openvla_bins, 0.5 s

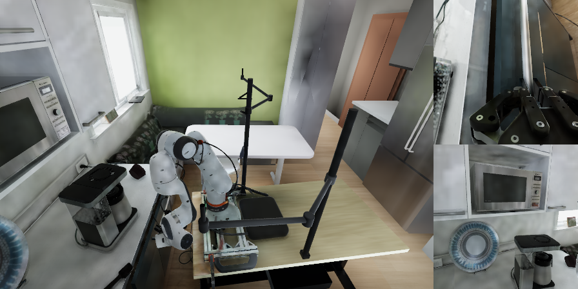R -340 508 1223, -59 17 79, 67 65 36, 17. Camera 976, 0 -87 -50

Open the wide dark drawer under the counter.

176 128 127 127 143 101 0
